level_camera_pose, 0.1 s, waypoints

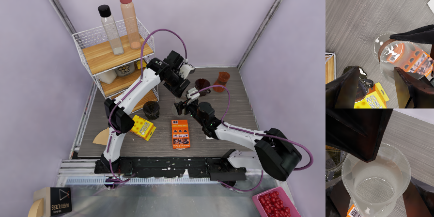R 84 678 431, -54 15 83, 84 -1 55, 70. L 59 630 460, 47 85 25, 58 -8 -81, 52. Camera 855, -2 87 49, 100 3 0
R521669358446515583584499555070 L515658365547585525558492419052

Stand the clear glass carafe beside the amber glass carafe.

R530670363446515583584499555029 L505653360547584526558493419077
